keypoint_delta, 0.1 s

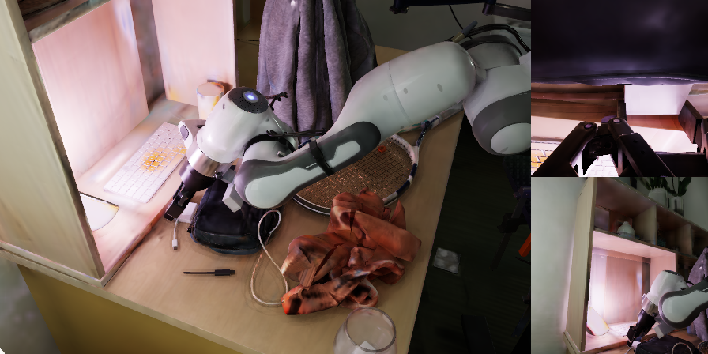R -196 745 778, -51 85 11, -21 0 -98, 51. Camera 761, 0 65 76, 100 0 0

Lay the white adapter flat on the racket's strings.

R501489499490500461508500539
